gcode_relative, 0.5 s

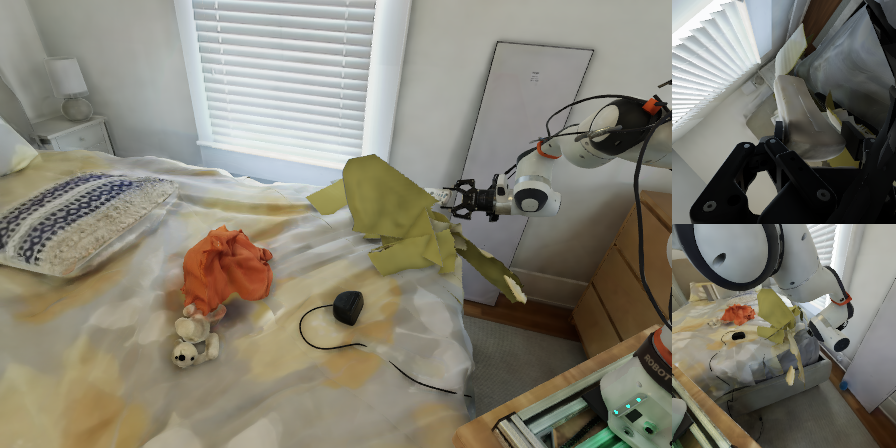R 765 -166 103, 76 61 -22, -52 37 -77, 64. Camera -68 646 712, 75 -35 -56, -40 -91 4

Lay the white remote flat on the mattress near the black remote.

G91 G1 X-11.6 Y-4.6 Z-1.7 A1.3 B1.6 C-1.1 S37.8
